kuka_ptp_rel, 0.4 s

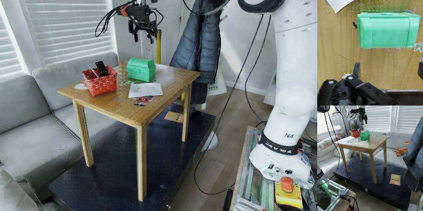R joints -14 22 13 -71 -14 93 86, 670 -89 186, 1 -14 -99, 100 6 0, 87. Camera 142 670 369, 43 -74 -52, -86 -51 0

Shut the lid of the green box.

END
